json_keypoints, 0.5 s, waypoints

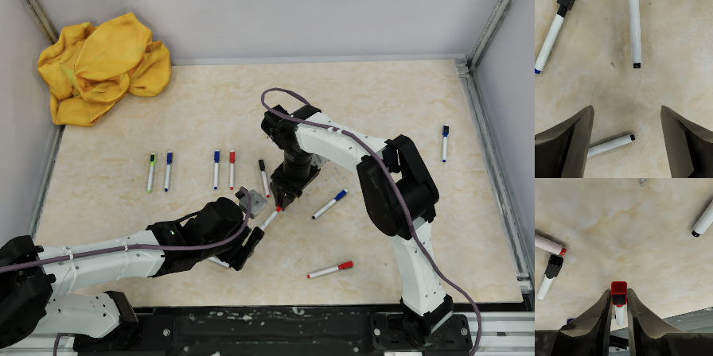R 283 -32 53, -8 5 -100, -64 -77 1, 12. L 185 66 65, 49 -45 -74, -68 -73 0, 60. Camera -162 -22 975, 48 3 -87, 0 -100 -3
{"right": {"points": [292.6, -37.7, 172.2, 293.3, -19.1, 52.6, 272.7, -43.9, 53.0]}, "left": {"points": [126.0, 120.2, 154.6, 157.8, 36.5, 65.3, 212.0, 95.0, 65.3]}}

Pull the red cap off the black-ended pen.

{"right": {"points": [294.8, -40.9, 168.6, 292.1, -27.0, 49.1, 278.4, -41.6, 49.3]}, "left": {"points": [166.1, 77.3, 141.2, 198.7, -7.3, 53.0, 252.9, 51.8, 52.8]}}
